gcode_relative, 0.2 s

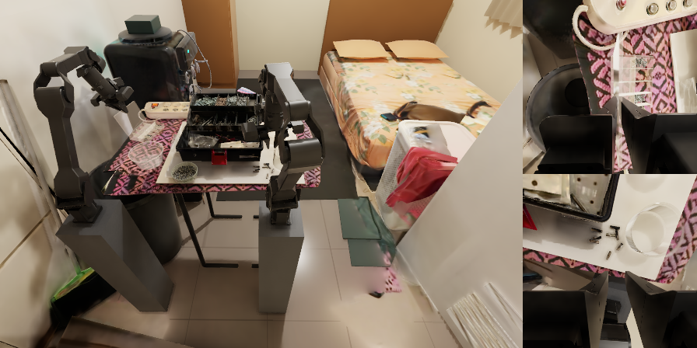R 171 -279 133, 9 3 -100, 26 -97 0, 19. L 450 331 93, 13 -32 -94, -23 -93 28, 1. Camera -462 -249 628, 71 0 -70, 1 -100 0

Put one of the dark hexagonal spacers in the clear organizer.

T1 G91 G1 X0.0 Y0.0 Z0.0 A0.0 B0.0 C0.0 S20.0
T2 G91 G1 X0.0 Y0.0 Z0.0 A-0.1 B-0.1 C0.1 S0.0
